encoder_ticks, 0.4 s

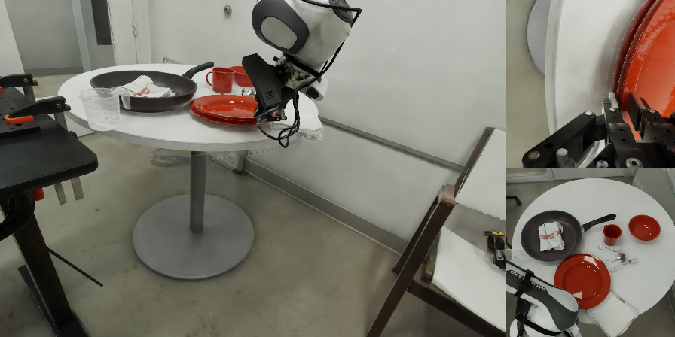R joints -39 64 2 -69 33 115 -42, 610 -322 45, 16 55 -82, 21 80 57, 15. Camera 26 -760 307, 69 51 -51, 65 -75 13
1600,2775,2076,1263,2429,3359,1569,15

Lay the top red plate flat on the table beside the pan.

1599,2696,2071,1218,2423,3322,1588,0
